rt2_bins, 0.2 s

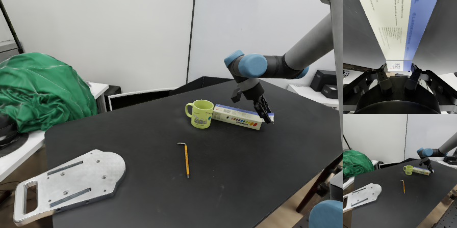R 470 -324 61, -55 -37 -75, 56 -83 -1, 69. Camera 144 380 475, 70 -47 -54, -53 -85 4

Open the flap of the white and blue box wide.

0 130 129 130 111 153 127 49
